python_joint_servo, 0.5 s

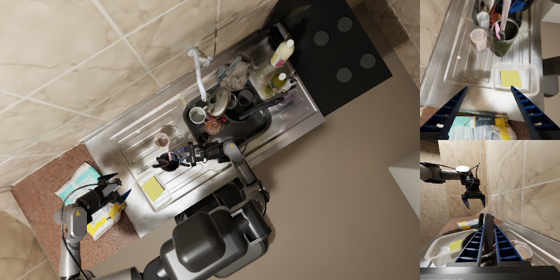R joints -5 -21 -3 -102 64 -64 5, 374 -47 197, 35 92 17, 93 -36 -1, 21. L joints -85 92 -75 -97 -45 -65 -27, 390 221 223, 10 -56 -82, -98 -18 0, 95. Camera 312 -216 1423, 3 -2 -100, -51 -86 0
right.servo_j([-0.094, -0.360, -0.053, -1.783, 1.112, -1.122, 0.086])
right.gripper.move(0.021)
left.servo_j([-1.486, 1.603, -1.312, -1.689, -0.790, -1.143, -0.475])
left.gripper.move(0.095)

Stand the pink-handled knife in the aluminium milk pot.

right.servo_j([-0.093, -0.367, -0.032, -1.737, 1.076, -1.122, 0.032])
right.gripper.move(0.037)
left.gripper.move(0.096)
